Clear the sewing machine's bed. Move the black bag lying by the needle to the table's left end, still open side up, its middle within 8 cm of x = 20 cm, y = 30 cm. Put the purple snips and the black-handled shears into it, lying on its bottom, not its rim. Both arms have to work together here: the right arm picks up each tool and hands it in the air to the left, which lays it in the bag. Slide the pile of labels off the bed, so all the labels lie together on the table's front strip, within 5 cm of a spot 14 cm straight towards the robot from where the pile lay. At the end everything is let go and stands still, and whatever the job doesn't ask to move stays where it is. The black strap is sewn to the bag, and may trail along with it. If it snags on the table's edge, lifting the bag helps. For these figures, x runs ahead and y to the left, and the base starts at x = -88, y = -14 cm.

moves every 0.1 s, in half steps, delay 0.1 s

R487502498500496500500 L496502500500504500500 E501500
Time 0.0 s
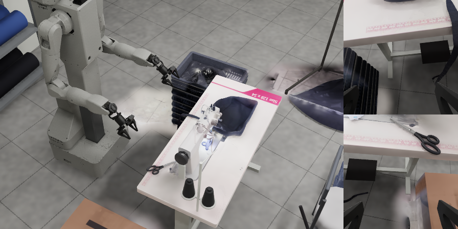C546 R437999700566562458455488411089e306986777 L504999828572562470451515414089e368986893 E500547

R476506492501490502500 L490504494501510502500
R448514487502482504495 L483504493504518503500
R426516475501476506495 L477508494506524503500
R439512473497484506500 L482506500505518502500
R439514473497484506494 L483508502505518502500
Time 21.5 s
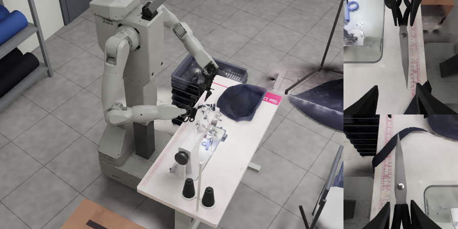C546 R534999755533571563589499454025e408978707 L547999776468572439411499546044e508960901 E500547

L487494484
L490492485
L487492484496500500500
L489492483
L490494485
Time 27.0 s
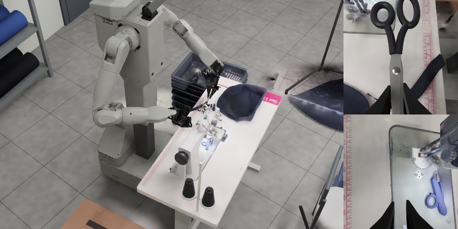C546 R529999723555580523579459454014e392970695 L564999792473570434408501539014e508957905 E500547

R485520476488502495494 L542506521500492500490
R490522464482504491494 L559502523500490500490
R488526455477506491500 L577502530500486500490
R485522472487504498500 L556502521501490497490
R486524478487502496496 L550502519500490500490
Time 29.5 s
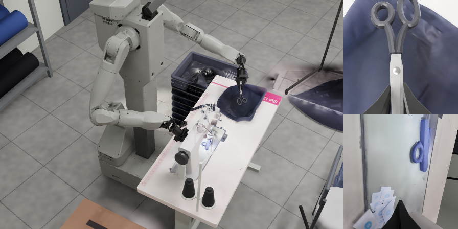C546 R529999702573564478560424477000e387970699 L620999814498571429400501503014e524957892 E500547

R497504504 L517502507
R500500500 L517500507500496500490
L514500506
L509500504
L506498503
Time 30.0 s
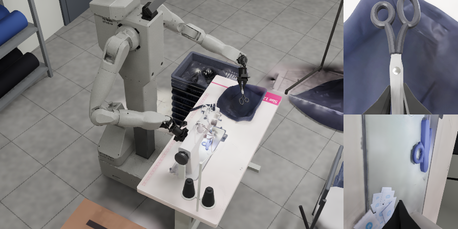C546 R529999702573564478560424478000e387970699 L624999816500571429400500501014e525957890 E500547

L504500503
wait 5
R501512502 L497514499
R503522501 L497528499502498499490
R504536503500502500500 L495552496
R505538502 L495570498
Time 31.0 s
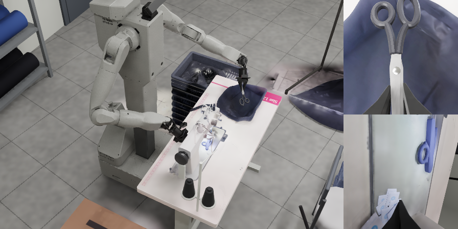C546 R529999702573564477560424478000e387971700 L624999816501571429400501500014e526958888 E500547

R505524502 L494552497
R503516501 L497540495
R496522500 L503538496
R492524502 L505532497
R490524503 L501526502
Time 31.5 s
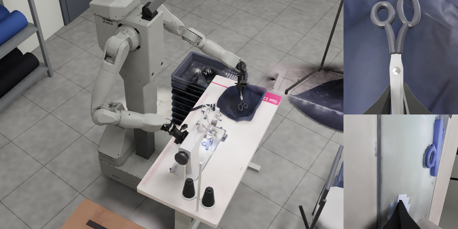C546 R530999702575562476558421479000e388972703 L624999816501571430400501500014e526961882 E500547

R477524508 L496512497501500502524
R464522514 L500504496500500500524
R447522523503500505500 L499480498500500500520
R435524531504500507500 L496462502
R433524532504500507500 L494440501
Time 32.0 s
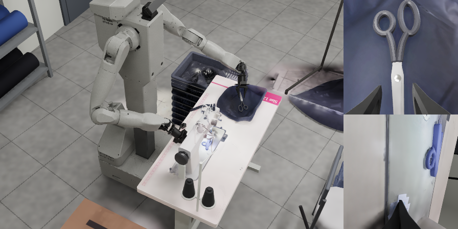C546 R526999706577560477556420478000e385972704 L624999812501570428400501500036e526961882 E500547

R437524526502500508500 L493434513
R448524521502500508500 L490452516504502500500
R449524520502500508500 L465472498505506502500
R447522523504500507500 L443482482507508501500
R447522523505500509500 L435490480505510502500
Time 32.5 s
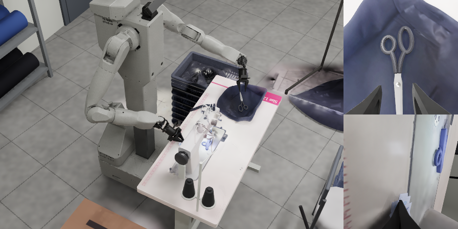C546 R518999710577560476556420479000e378970705 L622999812500571430400502502036e524958890 E500547

R448524522505500509500 L433496479505510502500
R452522520504500507500 L432498477507510501500
R450522521504500507500 L429498476506512499500
R458522515503502510500 L452502486506508499500
R460522514503502510500 L451502485507506501507
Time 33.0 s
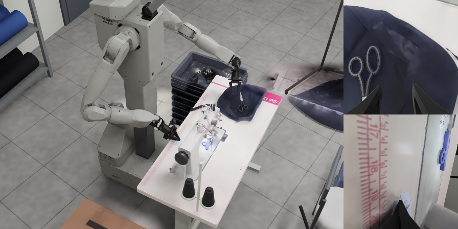C546 R511999714577560476556420479000e372967706 L605999803493572431401502512036e518958896 E500547

R459522517504500507500 L442498480507508501507
R454522520504500507500 L430494473506512499500
R461524516503500510500 L449502484504508500500
R470520511503500510500 L451504485504508500500
R475518508504500507500 L445500481507508501500
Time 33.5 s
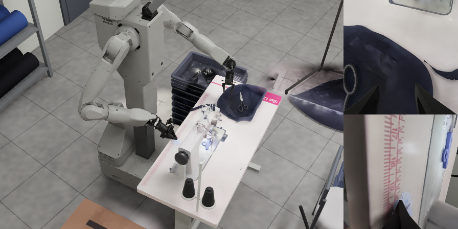C546 R506999716576560476556420479000e369965706 L593999797489575434402502519042e515958899 E500547

R475516508504500507500 L432496474506510499500
R479516507504500507500 L450498481504508500500
R484502504504500507500 L450502486504508500505
R488488504504500507500 L445500481507508501505
R492476502 L432494474506510499500
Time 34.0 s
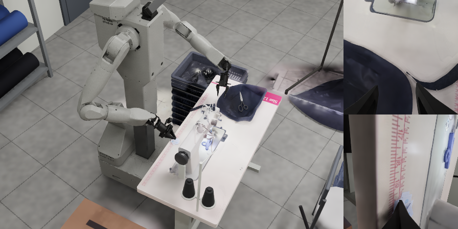C546 R504999717574563477559422478000e368964705 L580999790485577438404502526046e514958900 E500547

R498480496 L451498480504508500500
R522482491499494494514 L451500483504508500500
R536486483498490492507 L444498479506508499500
R546484476498490492506 L432492470506512499500
R537484476496494493500 L450496478503508501500
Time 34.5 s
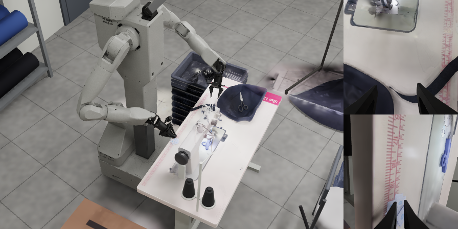C546 R506999717576562481559422480007e368963703 L568999784482579442406503533046e512958901 E500547

R543488475498492492505 L454498481504506500505
R552492475499488489505 L448496478506508499505
R562494468496486488500 L431492468504512500500
R550490474497492490500 L451494476503508501500
R552490475497490490506 L462494479502506499500
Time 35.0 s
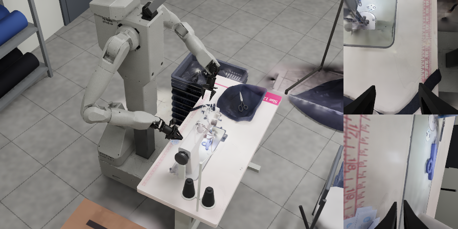C546 R518999711583555488553416488008e376965699 L553999777476581446409501542050e512960900 E500547

R563490474498484488506 L457492477504506498500
R559496471497486490500 L456494480504506500500
R569486464495488487506 L467496484503506501500
R576486467497484486506 L490502494
R568488471498486488500 L501504502
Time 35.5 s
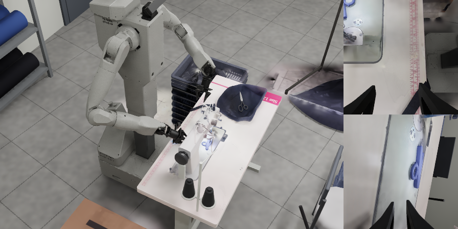C546 R530999706588548498547412495016e384967696 L546999773474582449411501546050e512961898 E500547

R561488470496488488506 L499504503
R553490477497488490506 L497506504
R547494482498490492500 L497506504
R543490482498492492500 L497506504
R536492486499494494500 L499504503
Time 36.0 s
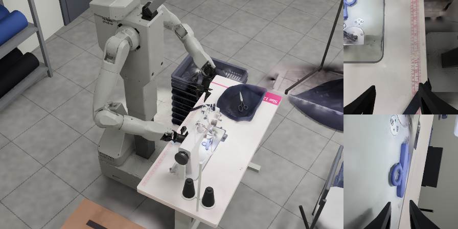C546 R542999701591540506540408501022e394969693 L546999773475582449411501546050e512961898 E500547

R528494490500494496500
R522494491
R519494493498496496500
R519494493498496496500
R519496493498496496500
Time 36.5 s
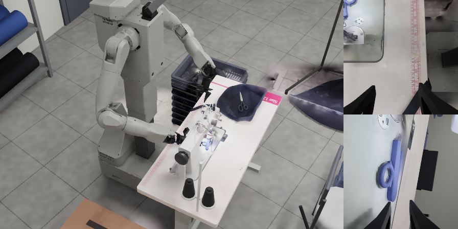C546 R547999699592537511537407504022e399969692 L546999773475582449411501546050e512961898 E500547

R520494492500496496500
R515494494
R509496495
R506496499
R504498500
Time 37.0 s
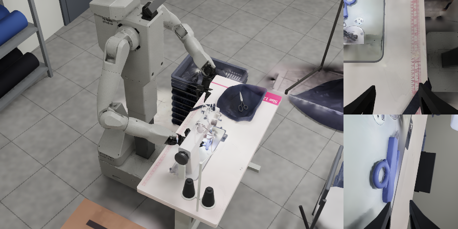C546 R550999698593536512535407504022e401970692 L546999773475582449411501546050e512961898 E500547

R504498500
R504496498
R504496498
R502498499
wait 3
R512500501
R523502501
R541504506
R553504511
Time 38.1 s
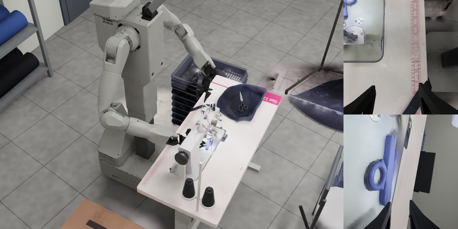C546 R553999698593535512535406504022e404971693 L546999773475582449411501546050e512961898 E500547

R544514511
R530520509
R509532504
R496536502
R491530500
